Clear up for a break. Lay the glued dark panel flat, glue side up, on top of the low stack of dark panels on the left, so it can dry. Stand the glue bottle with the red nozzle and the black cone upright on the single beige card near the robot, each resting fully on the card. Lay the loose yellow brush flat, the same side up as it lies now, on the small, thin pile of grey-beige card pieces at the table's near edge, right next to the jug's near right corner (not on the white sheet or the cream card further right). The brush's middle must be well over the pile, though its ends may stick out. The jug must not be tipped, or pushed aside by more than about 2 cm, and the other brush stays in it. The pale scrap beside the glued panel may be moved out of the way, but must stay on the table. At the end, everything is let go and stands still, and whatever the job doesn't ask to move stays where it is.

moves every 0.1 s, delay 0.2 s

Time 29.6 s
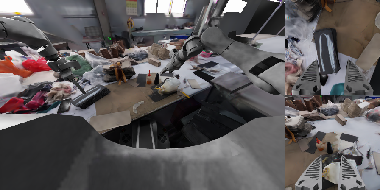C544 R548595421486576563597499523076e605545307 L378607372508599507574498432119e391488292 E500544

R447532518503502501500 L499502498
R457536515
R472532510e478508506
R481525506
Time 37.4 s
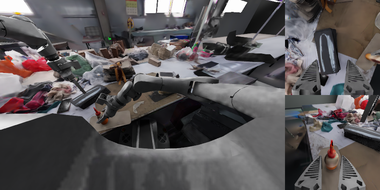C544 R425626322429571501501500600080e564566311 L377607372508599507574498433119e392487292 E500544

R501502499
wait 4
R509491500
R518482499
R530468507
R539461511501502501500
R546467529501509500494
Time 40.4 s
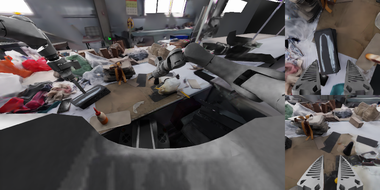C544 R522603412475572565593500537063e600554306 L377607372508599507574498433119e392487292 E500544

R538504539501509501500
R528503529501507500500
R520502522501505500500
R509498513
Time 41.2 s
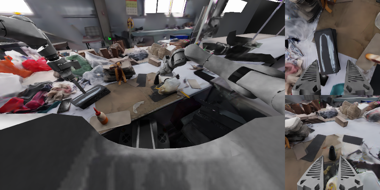C544 R542607432487572568598500519063e597553309 L377607372508599507574498433119e392487292 E500544

R500495503
R500496503
R500498502
hold
hold
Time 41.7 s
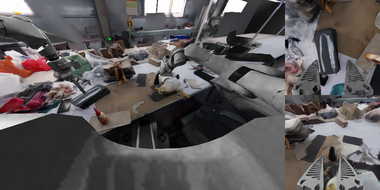C544 R542606432487571569598500519063e597553309 L377607372508599507574498433119e392487292 E500544

hold
R499508507
R498516515
R495525522
R493528527
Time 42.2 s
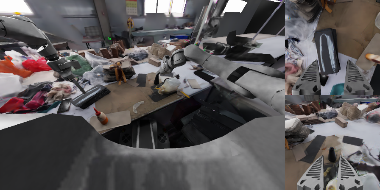C544 R542608434487571569598500519063e596553310 L377607372508599507574498433119e392487292 E500544

R493526524
R494521521
R495516516
R496512513
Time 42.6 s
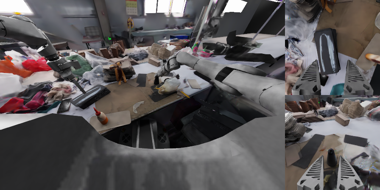C544 R540619444487571569598500519063e587554313 L377607372508599507574498433119e392487292 E500544

R497506508500500500494
R498501503500501500494
R499499501501500500488
R500500500500500500488
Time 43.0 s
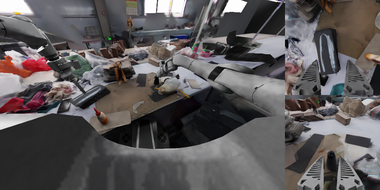C544 R539623448487571569598500519059e582555315 L377607372508599507574498433119e392487292 E500544

R500501499500500500488
R500502499500500500488
R500502499500500500488
R501501499499500500488
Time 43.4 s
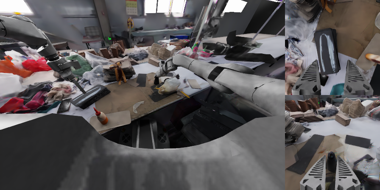C544 R539622448487571570598500519040e582554315 L377607372508599507574498433119e392487292 E500544

R500492498499500500494
R498483496500500500494
R496472497500500500494
R496467497500500501504
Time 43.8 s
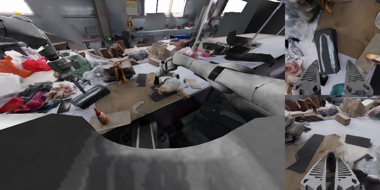C544 R539621447487571569598500519037e582554315 L377607372508599507574498433119e392487292 E500544

R496471499
R497478499e499498502
R498487500e498500501
R498498498
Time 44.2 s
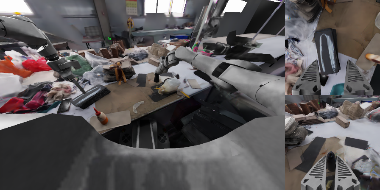C544 R537611446487571569598500518037e584551316 L377607372508599507574498433119e392487292 E500544

R499502498
R499502499
R499502499
R499502499
R500501499
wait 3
R488500494500497500500
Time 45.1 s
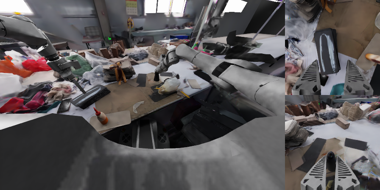C544 R537609446487571569598500519037e584551316 L377607372508599507574498433119e392487292 E500544

R476499488500494500500
R462500480500491500500
R453500475500488500500
R445500469500486500500
R442499466500485500500
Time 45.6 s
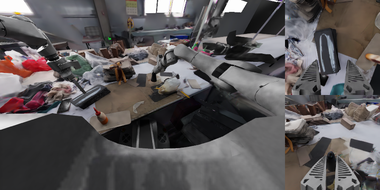C544 R526608441480571568596500528037e584552316 L377607372508599507574498433119e392487292 E500544

R443499461500484500500
R445499457500483500500e497510496
R451500453500482500500e500511494
R453501449500482500500
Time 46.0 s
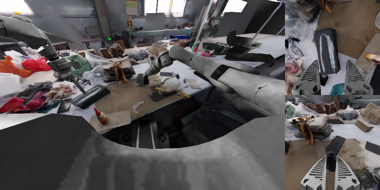C544 R504608426466571562588500548037e584554315 L377607372508599507574498433119e392487292 E500544

R459500446500482500500
R463500444500482500500
R469502442500482500500
R472502440500482500500
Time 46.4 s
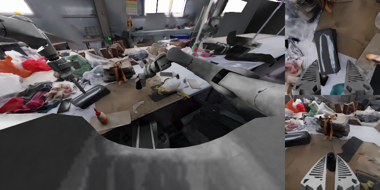C544 R485608404451571551573500569037e586557312 L377607372508599507574498433119e392487292 E500544

R474502439500482500500
R473501439501482500500
R473501439501482500500
R472501439500481500500
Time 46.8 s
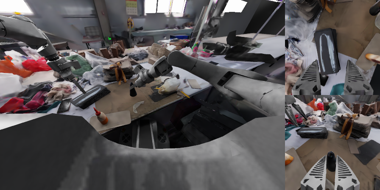C544 R474608380440571537553500585037e590558310 L377607372508599507574498433119e392487292 E500544

R473501439500481500500
R472498441501482500500
R471498440501482500500
R470498440501482500500
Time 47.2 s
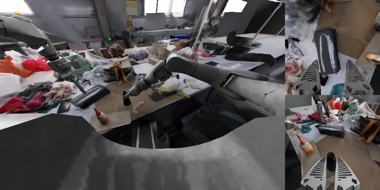C544 R463610354432571520529501596037e591558309 L377607372508599507574498433119e392487292 E500544

R474503447501484500500
R477509454501485500500
R485516475501491501500
R492520493501497502500
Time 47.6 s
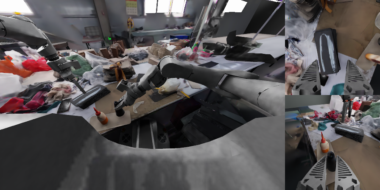C544 R454613331430572503505500600037e588559310 L377607372508599507574498433119e392487292 E500544

R497518501
R498513500e499511493
R498505501500500501531e498507496
R498500501499500501531
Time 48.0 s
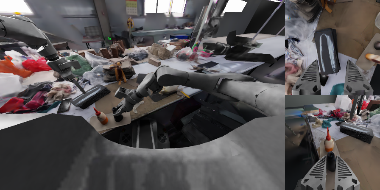C544 R451620326430571500500499600037e587562309 L377607372508599507574498433119e392487292 E500544

R498498503500501500520
R498497503
R498497502
R499497501
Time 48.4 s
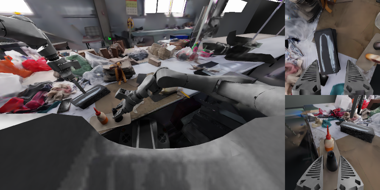C544 R451622326430571500500500600066e587563308 L377607372508599507574498433119e392487292 E500544

R499498501
R499498501
hold
hold
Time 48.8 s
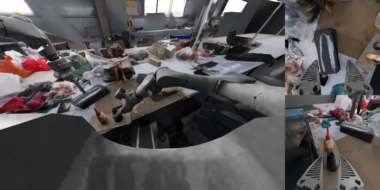C544 R451621326430571500500500600067e587563308 L377607372508599507574498433119e392487292 E500544

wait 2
R507492500
R513484500
R522475502
R527468502
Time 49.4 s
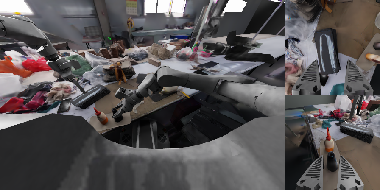C544 R452619326429571500500500600067e588562308 L377607372508599507574498433119e392487292 E500544

R528468502
R527471502
R521478502
R516484502
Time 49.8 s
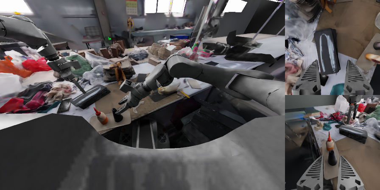C544 R461606326429571500500500600067e595556308 L377607372508599507574498433119e392487292 E500544

R508492501
R504497502
R501499501
hold
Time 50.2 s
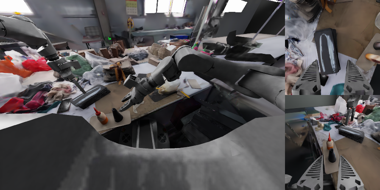C544 R466601326430571501501500600067e599552308 L377607372508599507574498433119e392487292 E500544

hold
hold
hold
hold
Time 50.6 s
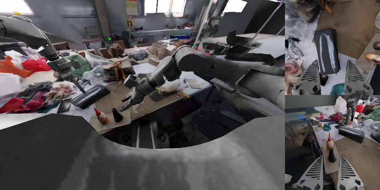C544 R466601326430571501501500600067e599552308 L377607372508599507574498433119e392487292 E500544

hold
hold
hold
hold
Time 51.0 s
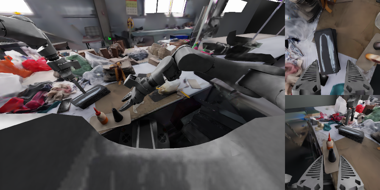C544 R466601326430571501501500600067e599552308 L377607372508599507574498433119e392487292 E500544

hold
hold
hold
hold
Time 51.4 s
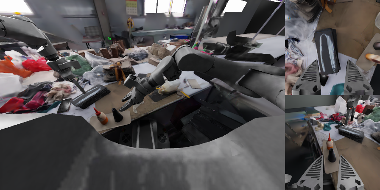C544 R466601326430571501501500600067e599552308 L377607372508599507574498433119e392487292 E500544

done
